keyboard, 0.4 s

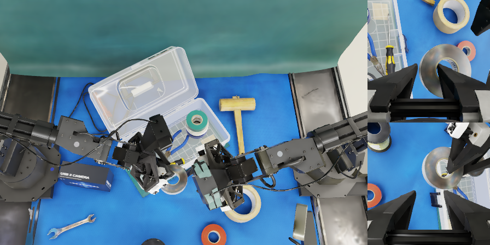R 46 756 182, -60 80 0, -39 -29 87, 37. L -23 800 226, 64 77 4, 36 -26 -90, 26. Camera 1018, 2 91 40, 100 -2 0

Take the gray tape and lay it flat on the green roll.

R> a2 s1 L> d2 r2 w1 e1 x26
